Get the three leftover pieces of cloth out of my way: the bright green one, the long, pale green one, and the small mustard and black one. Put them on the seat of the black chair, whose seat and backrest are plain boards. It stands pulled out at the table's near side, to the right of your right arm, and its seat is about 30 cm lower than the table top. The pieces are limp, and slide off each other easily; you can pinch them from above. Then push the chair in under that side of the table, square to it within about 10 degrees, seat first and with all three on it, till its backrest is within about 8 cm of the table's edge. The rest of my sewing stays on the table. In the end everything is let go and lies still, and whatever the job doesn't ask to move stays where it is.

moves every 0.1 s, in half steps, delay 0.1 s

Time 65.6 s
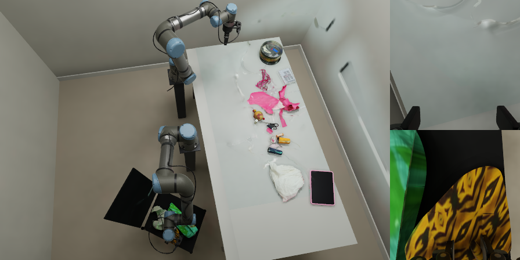C567 R451999260500600500448500415032 L560893611500600500488500401088

R500496500500500500531
R500492500500500500523
R500482500500512500511
R500474498500526500500
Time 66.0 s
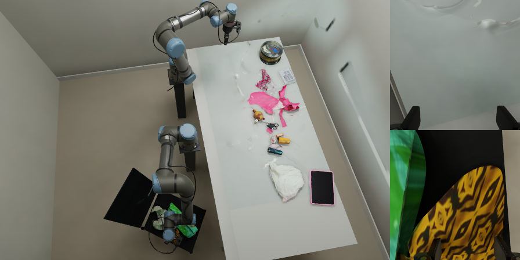C567 R451999260500600500447500415062 L560893611500600500488500401088

R500470492500536500500
R500470486500540500500
R502478482500542500500
R502486482500544500500
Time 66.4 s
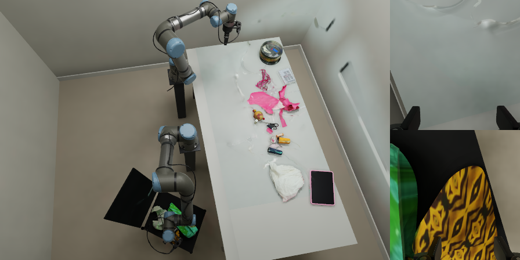C567 R451999259500600501430500429062 L560893611500600500488500401088

R503494478500542500508
R503498476500542500508
R505502474500542500512
R505502474500542500505
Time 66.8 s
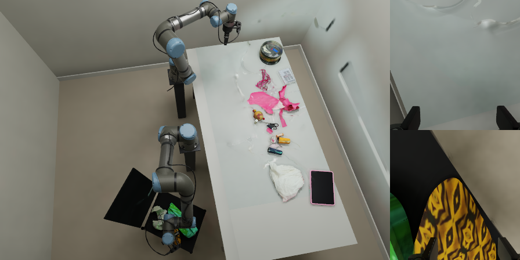C567 R452999255500600500413500451070 L560893611500600500488500401088

R507502472500542498508
R505502472500542498500
R505502472500542500508
R503502474500542500500
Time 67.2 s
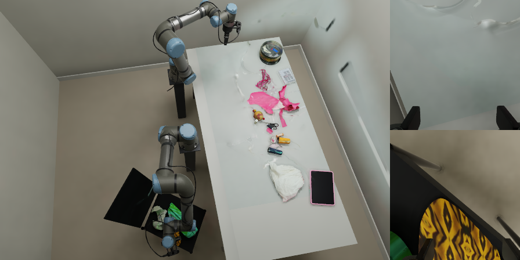C567 R452999250500600500403500476078 L560893611500600500488500401088

R505504474500542500508
R507506476500542500500
R507508474500540500505
R509510472500536500500
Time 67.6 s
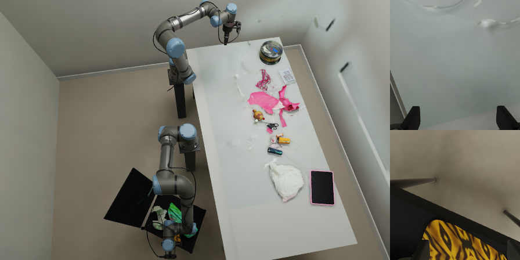C567 R453999245500600500400500502086 L560893611500600500488500401088

R507512476500528500500
R507514478502526500500
R508518480502526500500
R511520476500528500500
